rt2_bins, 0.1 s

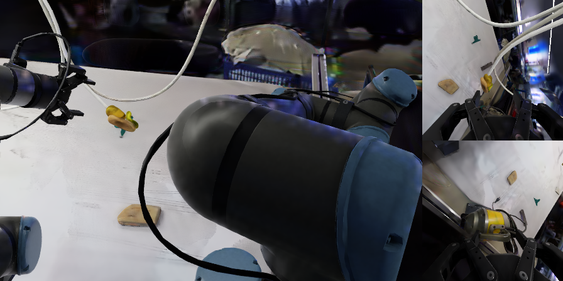R 365 -455 335, 30 39 -87, 55 68 49, 85. L 360 104 457, 77 -32 -55, 45 -33 83, 79. Camera -376 -336 941, 78 13 -61, 17 -99 0

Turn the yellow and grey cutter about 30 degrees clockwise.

0 129 130 129 128 127 126 8 128 128 128 128 128 128 23
